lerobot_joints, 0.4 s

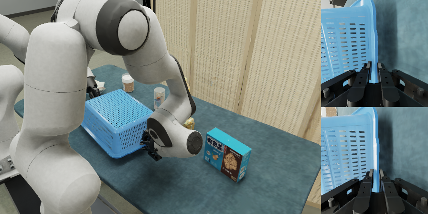R joints 3 16 -3 -148 85 125 -116, 392 -97 51, 8 80 -59, -7 -58 -81, 10. L joints 89 57 -61 -132 7 129 162, 429 266 50, -10 -80 -59, 6 59 -80, 11. Camera -112 -692 754, 59 59 -55, 70 -71 0
{"right_j1.pos": 2.8, "right_j2.pos": 16.4, "right_j3.pos": -2.7, "right_j4.pos": -148.3, "right_j5.pos": 85.1, "right_j6.pos": 125.5, "right_j7.pos": -115.7, "right_grip.pos": 12, "left_j1.pos": 88.9, "left_j2.pos": 56.7, "left_j3.pos": -61.2, "left_j4.pos": -132.2, "left_j5.pos": 6.6, "left_j6.pos": 129.5, "left_j7.pos": 162.1, "left_grip.pos": 13}

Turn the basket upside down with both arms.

{"right_j1.pos": 2.8, "right_j2.pos": 19.2, "right_j3.pos": -2.4, "right_j4.pos": -147.2, "right_j5.pos": 86.5, "right_j6.pos": 125.8, "right_j7.pos": -118.0, "right_grip.pos": 0, "left_j1.pos": 90.5, "left_j2.pos": 61.9, "left_j3.pos": -61.4, "left_j4.pos": -131.3, "left_j5.pos": 12.9, "left_j6.pos": 129.8, "left_j7.pos": 158.4, "left_grip.pos": 0}
